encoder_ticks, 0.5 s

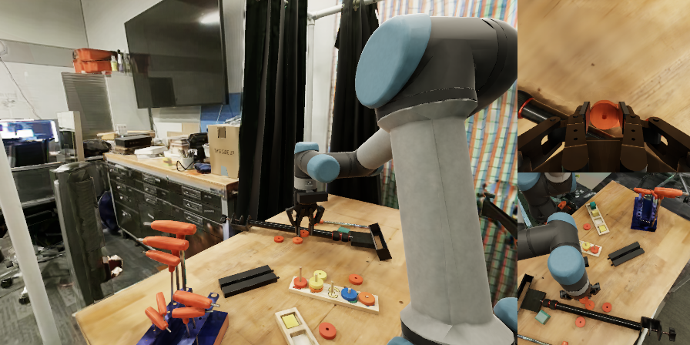R joints -215 -71 105 -124 -90 -178, 537 -215 58, 0 0 -100, 60 80 0, 33. Camera 84 462 465, 68 -69 -24, -71 -70 -2
-401,1242,3241,640,1024,19,33

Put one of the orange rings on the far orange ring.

-318,1326,3093,703,1024,403,0
